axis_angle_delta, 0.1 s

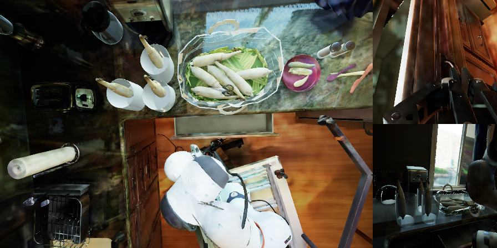R 275 -41 64, 21 -89 -41, -64 19 -75, 10. Camera 490 51 1066, -4 9 -100, -31 -95 -7

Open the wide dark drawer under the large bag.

position: -1.7 0.3 0.0; rotation: -0.90 0.32 -0.29 1.6; gripper: 0.0
